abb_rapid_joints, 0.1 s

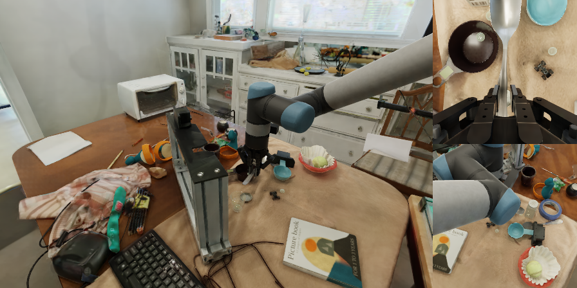R joints -186 -56 93 -127 -90 69, 664 64 98, 0 0 -100, -96 -26 0, 15. Camera 295 576 579, 63 -58 -51, -68 -73 -2
MoveAbsJ [-186.1,-55.6,92.6,-127.1,-90.0,68.6], vmax, fine, tool0;
g_MoveTo 14.9;

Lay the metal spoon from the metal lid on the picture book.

MoveAbsJ [-185.9,-55.9,93.4,-127.5,-90.1,69.6], vmax, fine, tool0;
g_MoveTo 0.0;
